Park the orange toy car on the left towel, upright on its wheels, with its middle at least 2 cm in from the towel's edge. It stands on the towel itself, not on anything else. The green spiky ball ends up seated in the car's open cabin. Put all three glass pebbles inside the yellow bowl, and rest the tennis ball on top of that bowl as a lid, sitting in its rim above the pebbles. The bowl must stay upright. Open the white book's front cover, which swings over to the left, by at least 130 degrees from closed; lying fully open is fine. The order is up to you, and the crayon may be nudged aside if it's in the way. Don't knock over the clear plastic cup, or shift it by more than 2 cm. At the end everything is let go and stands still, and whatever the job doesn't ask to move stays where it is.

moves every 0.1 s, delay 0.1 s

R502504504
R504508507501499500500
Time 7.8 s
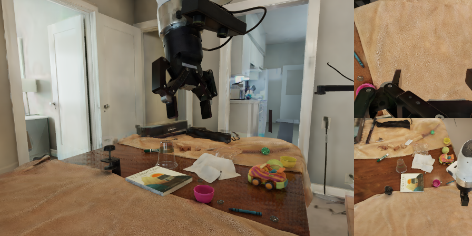C507 R506516344511596475425491434088e609413332

R510521518502496501488
R516532529503493502488
R525547543504489504479
R530557551505487505488
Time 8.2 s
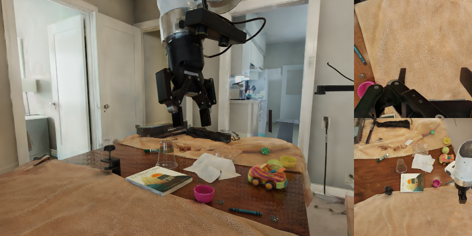C507 R508522350511597477429491431076e608413333

R534563555507484505477
R536565555508482506486
R535565554508481506476
R535565553508480506484
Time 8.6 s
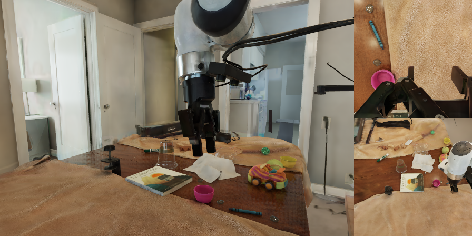C507 R517541367508599485441493420049e605414337

R533566551509478507485
R532567550509477507494
R527563541508478506495
R522558533508479506500
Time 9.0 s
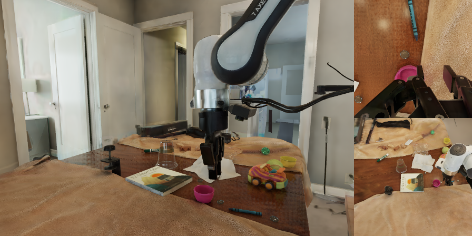C507 R526561382503600495459497409034e599416343

R514545520505485504500
R508533511503490503500
R503518505502494502500
R501507504502496501500
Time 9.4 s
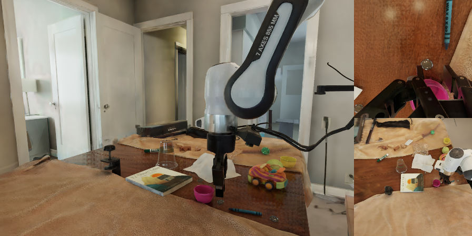C507 R529573386501600498469499405034e593419350

R502501504502497501500
R502498504
R502498504
R502498503
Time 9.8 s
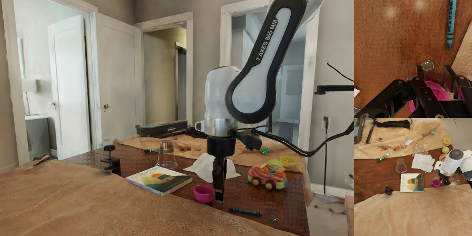C507 R529574386500600499470499405034e592420351

R503498503
R503499501
R503499500
R502499499
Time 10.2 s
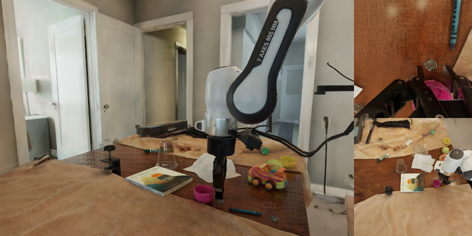C507 R529574387500600500471500404034e592420351

R501498499
R501498499
R500497499
R500498499
hold
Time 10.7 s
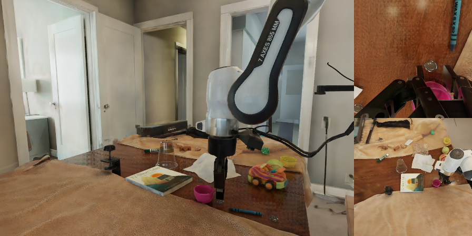C507 R530574387500600500471500404034e592420351

hold
hold
R501503500
R502505500
R503507501
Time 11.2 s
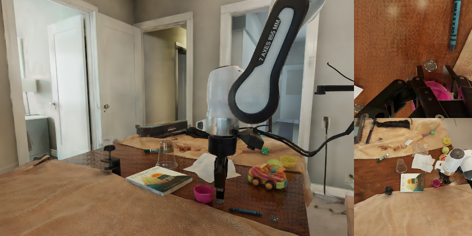C507 R530574387500600500471500404034e593420350

R501509501
R500512502
R498512502
R496514502
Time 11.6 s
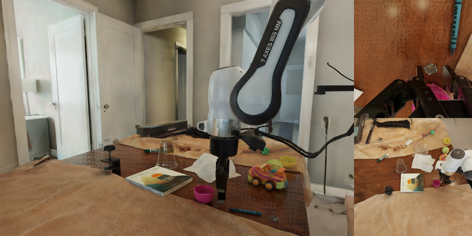C507 R531575387500600501472500404034e592420351

R495515502
R494515502
R493514502
R492514502
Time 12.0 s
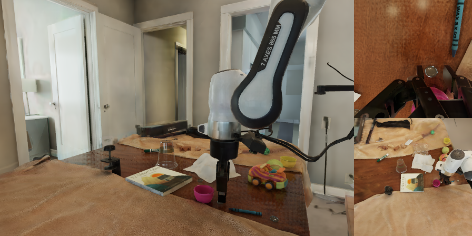C507 R531577386500600500472500404034e591421352

R492513503
R491513503
R490514504
R490514504
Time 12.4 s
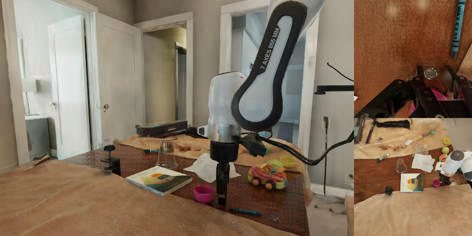C507 R531578386500600500473500404034e590421352

R490514504
R490514503
R490514503
R490514503
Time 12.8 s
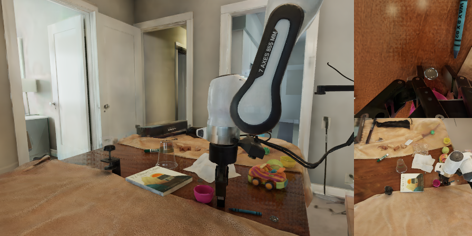C507 R530579386500600500473500404034e589422353

R500500500500500500500
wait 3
R500500500500500500466
R500500500500500500466
R500500500500500500469
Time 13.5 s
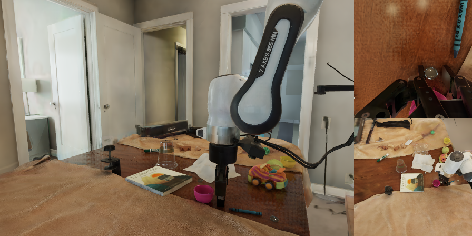C507 R530579386499600501474500404021e589422353

R501500500500500500479
R501501500500500500482
R501501500500501500482
R500495500500501500482
R500489500
R506474505
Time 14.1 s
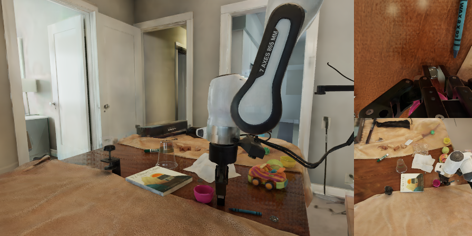C507 R530579386499600501474501403019e590421352

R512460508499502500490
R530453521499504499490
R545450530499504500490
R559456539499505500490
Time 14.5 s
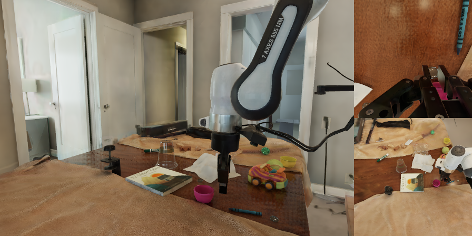C507 R535568392500600501471501404019e598417348

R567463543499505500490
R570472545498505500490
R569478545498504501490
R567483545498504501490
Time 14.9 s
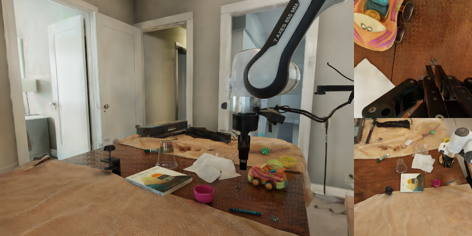C507 R559559409501600502466502406001e612413343

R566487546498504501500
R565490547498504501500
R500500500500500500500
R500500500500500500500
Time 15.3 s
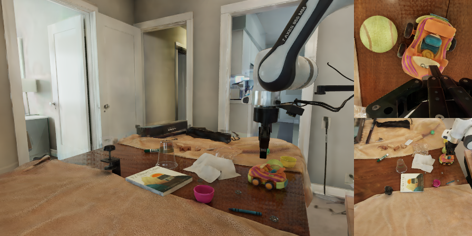C507 R576557420500600501462501408000e616413343

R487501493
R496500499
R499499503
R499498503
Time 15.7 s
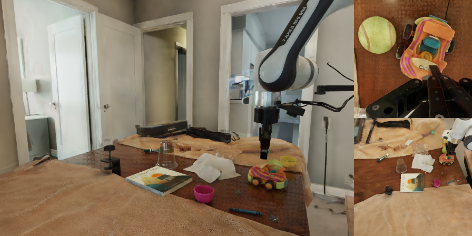C507 R573557417500600501464501407000e616413342

R499498503
R498493502501502500514
R497488502500502500505
R483487493500501500517
R471488483500501500509
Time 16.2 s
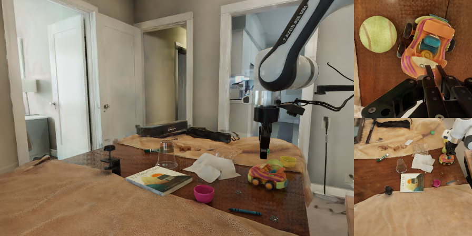C507 R572556418500600502463502407008e616413341

R452497471499500500527
R439507462499500500518
R436524458498501500520
R437539460498501500514
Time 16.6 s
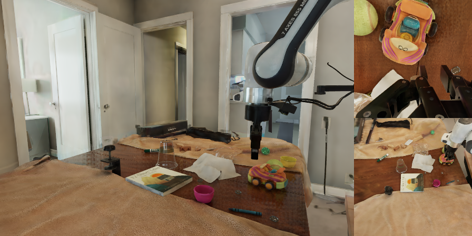C507 R556556407500600503464503407038e613413342

R450551471497502500505
R463559482497502500500
R476551494497502500500
R484542501498502500500
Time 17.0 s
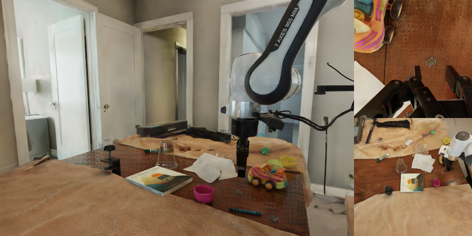C507 R548568400500600502464502407040e605415347

R487527503
R488515503
R489508503
R490505502
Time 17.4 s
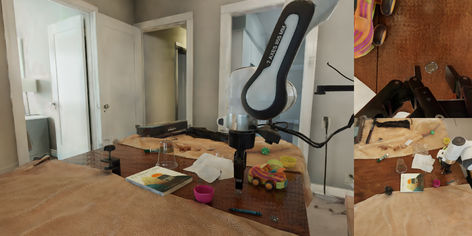C507 R547573400500600501464501407040e599418352

R491505501
R492505501
R493505500
R494505500
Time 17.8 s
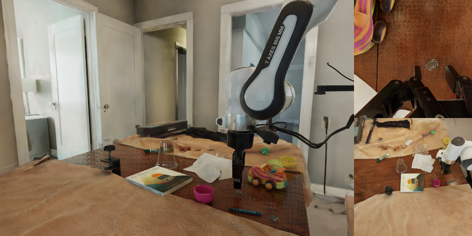C507 R546573401500600501463501407040e598418353

R496503500
R498502500
hold
hold
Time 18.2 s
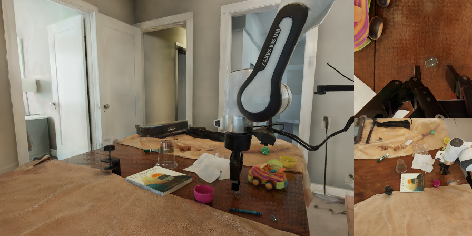C507 R545575401500600501463500407040e597419354

hold
R501498499
R501498499
R501498499
R501498499
R501498499
R501498499
R501498499
R501498499
R501498499
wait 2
R502499499
R504502498
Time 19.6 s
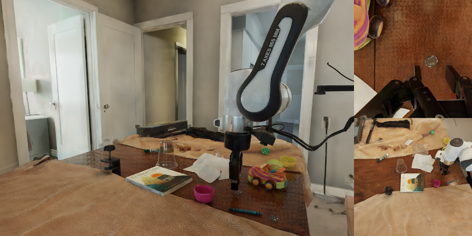C507 R544574401500600501463500407040e597419354

R505505498
R505507499
R504508500
R504510501
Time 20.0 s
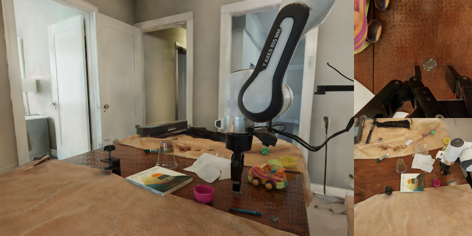C507 R546575400500600500463500407040e597419354

R503511502
R503512503
R502514503
R501515504
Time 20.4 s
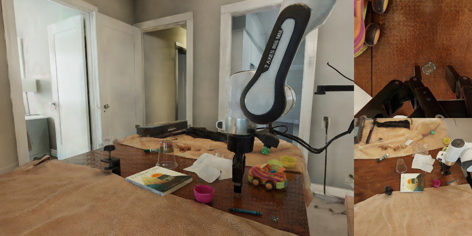C507 R546576399499600501463500407040e597419354

R501515504
R501514505
R501514505
R500514506
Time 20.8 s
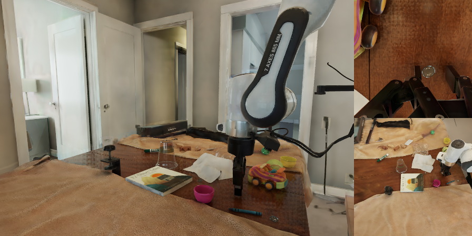C507 R546578399499600500463500407040e596420355

R500514506
R500514506
R500514506
R500512507
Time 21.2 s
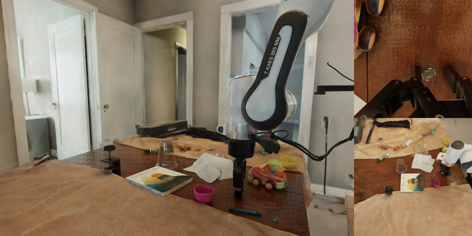C507 R546579398499600500463500407040e595421356

R500500500
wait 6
R501500501500500500460
R501500501500500500460
R500500500
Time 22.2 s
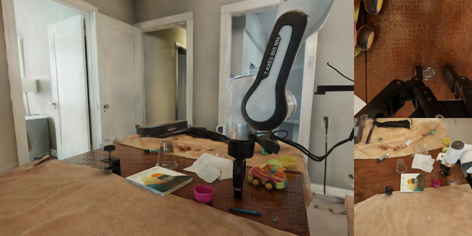C507 R546579398499600501463500407027e595421356

R500500500500500500510
R500501500500500500518
R500501500500500500518
R500501500500500500512
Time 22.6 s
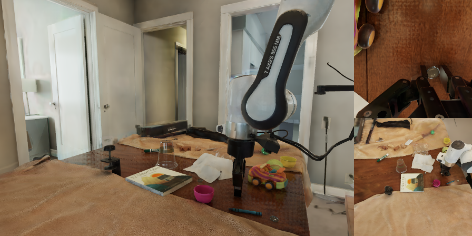C507 R546579398499600501463500407033e595420356

R500501500500500500467
R500501500500500500463
R500501500500500500467
R500500500500500500476
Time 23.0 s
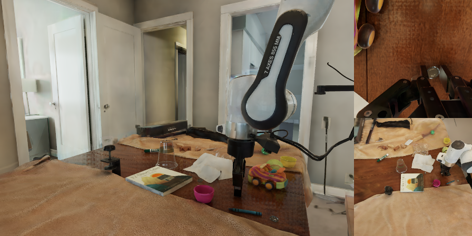C507 R546579398499600501463500407019e595420356

R500501500500500500482
R500501500500500500482
R500494500500500500482
R500488500
R505469504
R511453507
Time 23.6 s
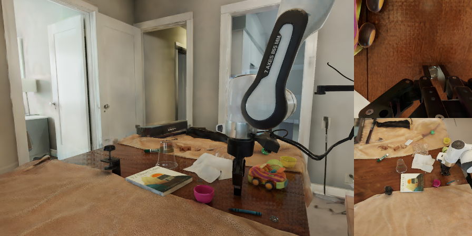C507 R546576399499600501463501407019e599418352

R529442521500502500490
R547437533
R564447544499502500490
R573457549499502500490
